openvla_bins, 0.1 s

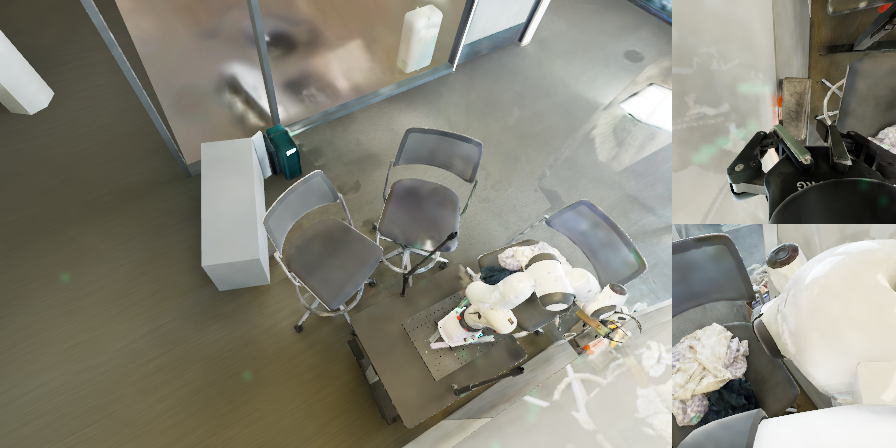R 1236 517 1747, 15 71 68, -42 -58 70, 62. Camera 1980, 0 -49 -87

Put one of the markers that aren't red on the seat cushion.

134 125 129 127 127 127 135
